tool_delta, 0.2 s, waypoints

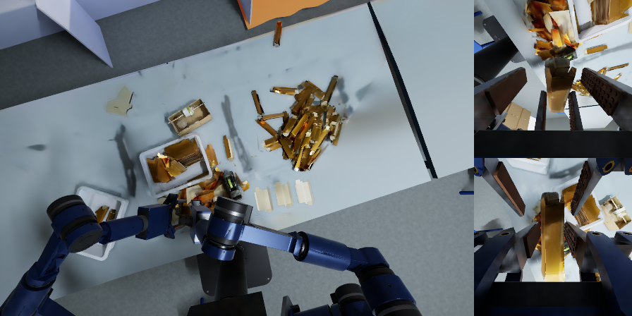R -147 715 -133, -35 94 3, 7 0 100, 35. L -182 734 -137, 37 93 -3, 6 0 100, 74. Camera 1133, 0 100 7, 100 0 0

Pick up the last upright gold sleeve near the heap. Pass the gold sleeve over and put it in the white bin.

R500500500500500500465 L501500500500500499498
